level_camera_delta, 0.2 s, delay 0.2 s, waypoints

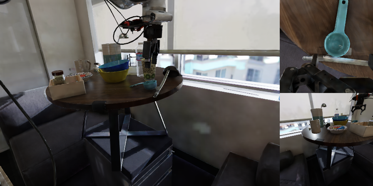R 41 122 642, -9 100 3, 38 0 93, 88. Camera 228, -2 35 94, 100 6 0

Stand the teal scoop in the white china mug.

R496524498499499500501
